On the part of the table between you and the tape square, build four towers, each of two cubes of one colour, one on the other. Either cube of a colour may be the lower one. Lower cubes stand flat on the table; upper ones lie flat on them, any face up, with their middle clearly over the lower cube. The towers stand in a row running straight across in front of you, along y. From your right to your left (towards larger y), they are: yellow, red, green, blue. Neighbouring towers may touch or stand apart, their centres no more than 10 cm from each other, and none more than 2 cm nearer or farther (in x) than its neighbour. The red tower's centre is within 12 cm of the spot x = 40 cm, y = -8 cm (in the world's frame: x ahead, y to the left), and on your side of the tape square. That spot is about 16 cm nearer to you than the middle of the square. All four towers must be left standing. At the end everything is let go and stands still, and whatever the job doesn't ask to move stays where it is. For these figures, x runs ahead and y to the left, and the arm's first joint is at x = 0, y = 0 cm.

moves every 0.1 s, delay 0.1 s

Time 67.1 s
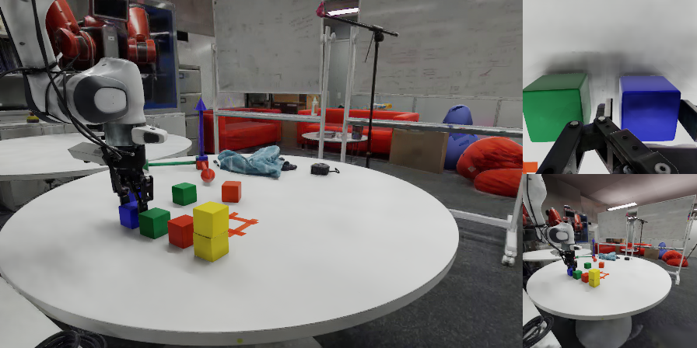C515 R426576430500600500419500559064e397421365

R494452518499497500500
R488458527499495501500
R482474536499494501508
R478489542498494501508
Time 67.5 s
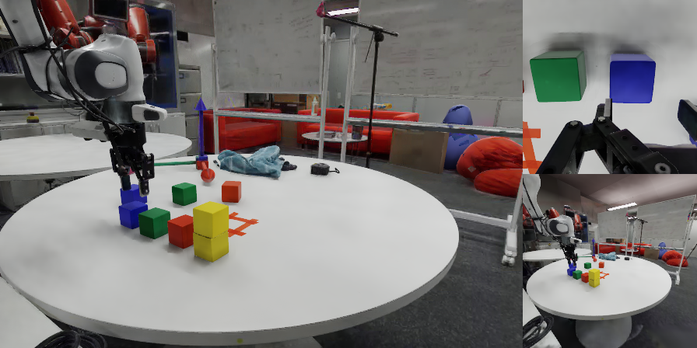C515 R425563436500600501417499556066e393418359

R477500545498495501505
R478506547497495501500
R485509536497497501500
R488510534497497501500
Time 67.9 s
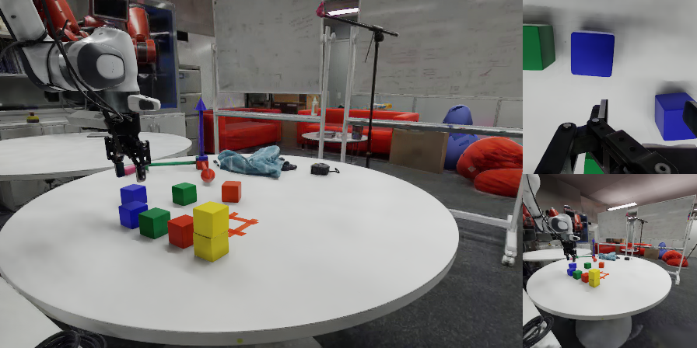C515 R418560449501600502414499550073e392419362

R489509531497497501500
R489508531497497501500
R490507525497498501500
R491509522497498501500
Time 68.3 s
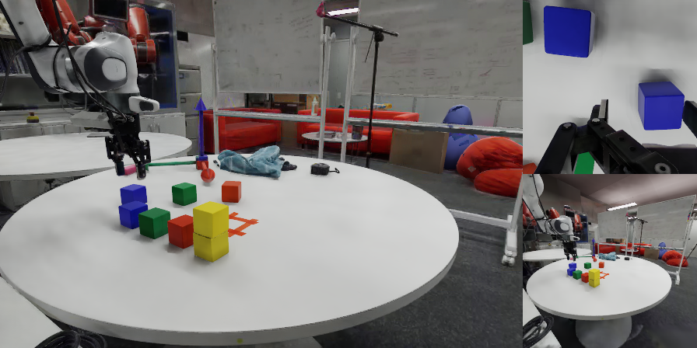C515 R416561455501600502412500548072e392421367

R493511518497499501500
R493512516497499501500
R493512515497499502500
R493512514497499502500
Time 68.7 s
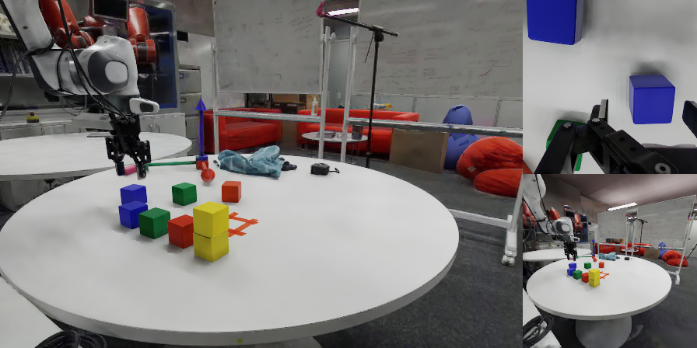C515 R414562459501600502411500546072e393422370

R494511514497499501500
R494511514497499501500
R494510512
R494508510
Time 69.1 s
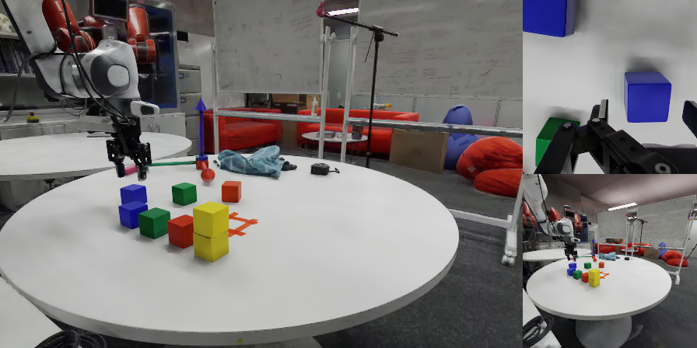C515 R413564462501600502410500545072e393424373

R495507507
R496505506
R497505505
R497504505
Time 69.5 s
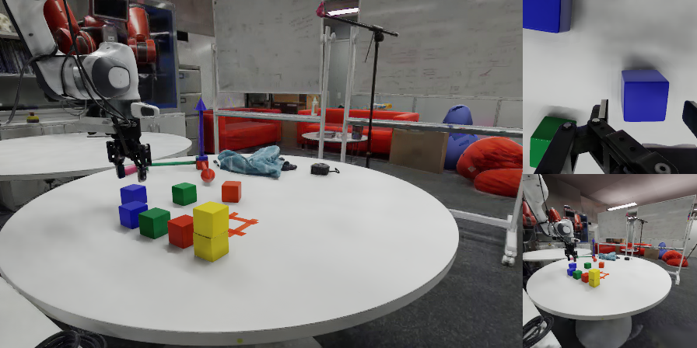C515 R413565463501600501410500544072e393425374

R497505504
R497504504
R498504503
R500502502
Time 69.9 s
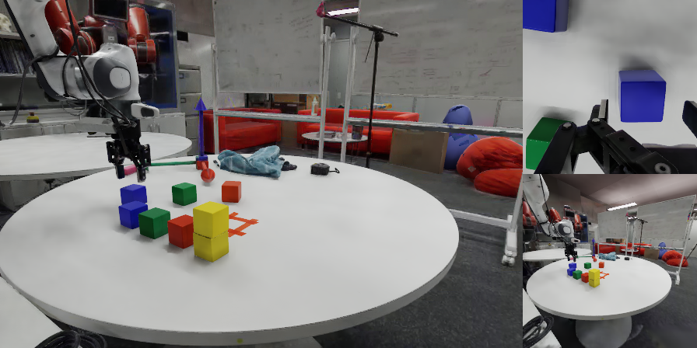C515 R412566464500600499411500545072e393426375

hold
hold
R501499499
R501499498
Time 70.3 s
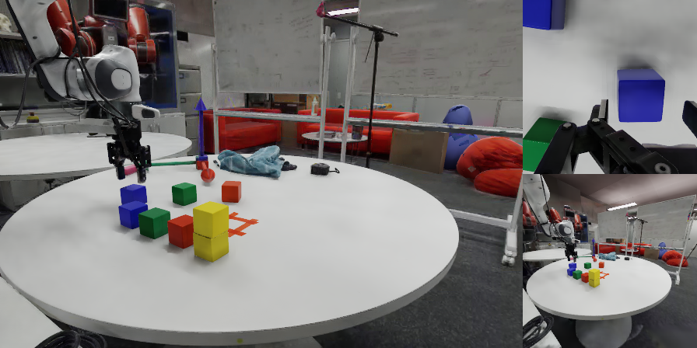C515 R412566464500600499411500545072e394426376

hold
hold
hold
R499499499
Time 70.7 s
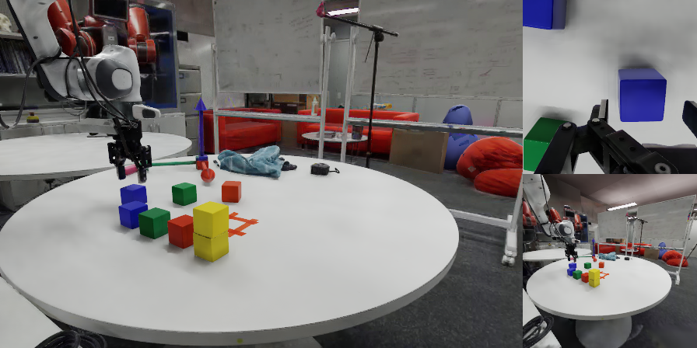C515 R412566464500600499411500545072e394427376

R499499499
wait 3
R500510500501499500500
R500520502
R501530503
R501536505
R502533506
R502526507
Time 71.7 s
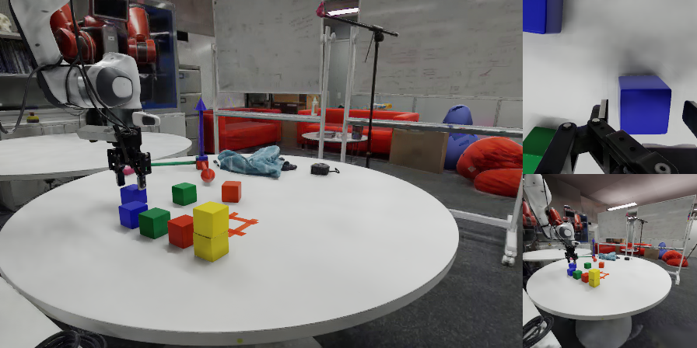C515 R411572463499600498410500544072e395428379

R503516508502499500460
R504509509502499499460
R504505510502499499460
R504504510503499499460
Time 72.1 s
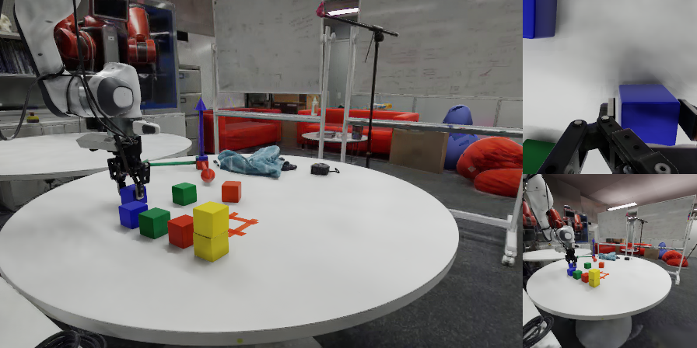C515 R411576463499600498410500544050e396431381

R504505509502499500460
R504505509502500500460
R503505508502500500460
R503505506
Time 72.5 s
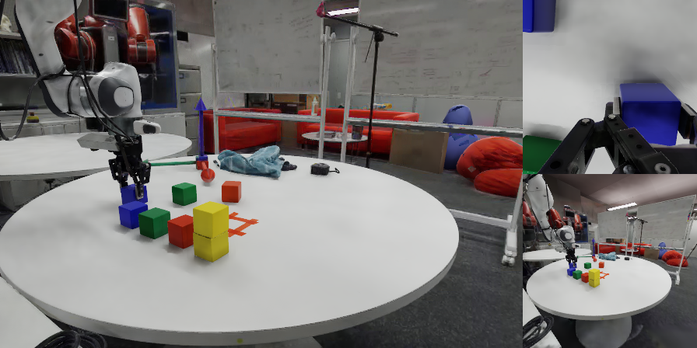C515 R412576464499600499410500544050e396431382

R502495502
R502485499
R504470490
R506455482
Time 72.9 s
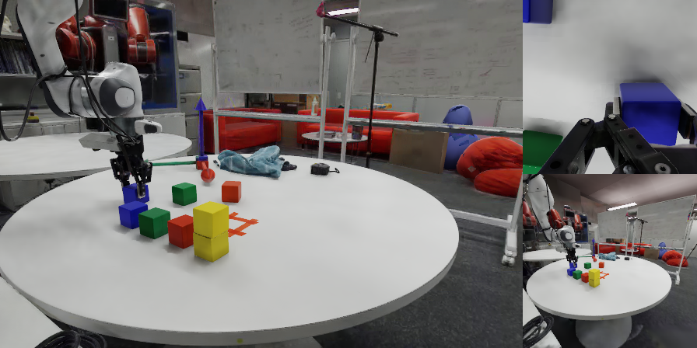C515 R412576465500600500410500544050e396431381

R509450468499501500490
R509450454498503501490
R509458442498504501490
R508467435498505501490
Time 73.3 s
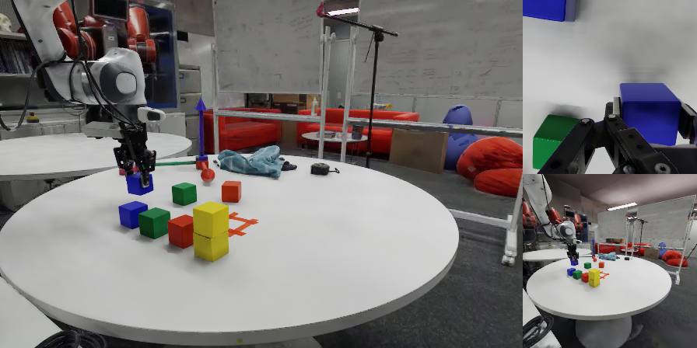C515 R417567462501600501411500546050e395426375

R503476445498504502490
R502479446498504502490
R503481448499504502490
R501483457499503502490
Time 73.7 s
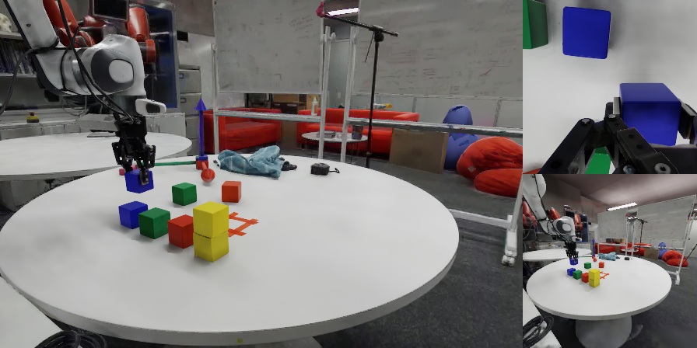C515 R421562449501600500413501550050e394420365

R502484457500503502490
R502485459500503502490
R502486460500503502490
R500487466
